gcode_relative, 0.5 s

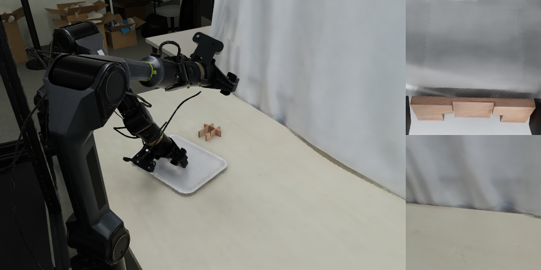R 406 -16 300, 81 48 -34, 43 -88 -21, 90. L 284 38 24, 51 18 -84, -36 93 -1, 74. Camera -21 -738 656, 39 74 -55, 89 -46 0

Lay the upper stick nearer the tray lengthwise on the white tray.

T1 G91 G1 X0.2 Y-0.1 Z0.2 A0.0 B0.0 C0.0 S90.3
T2 G91 G1 X0.0 Y0.0 Z0.0 A0.0 B0.0 C0.0 S32.8
